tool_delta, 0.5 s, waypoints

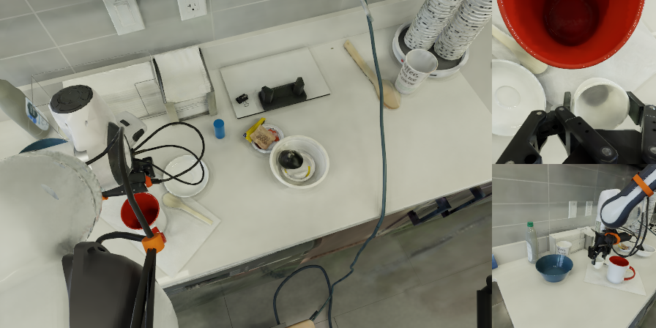R -284 790 316, 0 100 -3, -99 -1 -16, 64. Camera 846, 0 91 42, 100 0 0

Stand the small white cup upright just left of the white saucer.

R496499519501497503460
